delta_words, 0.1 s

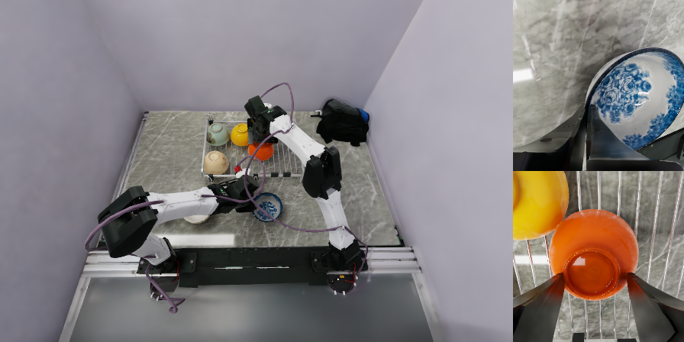R 38 743 586, 0 86 51, 100 -3 5, 68. L 1 806 321, 36 82 44, 93 -37 -7, 5. Camera 855, 2 86 51, 100 -2 0

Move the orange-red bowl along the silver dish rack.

R open 1 L right 0 tipaway 0 close 5
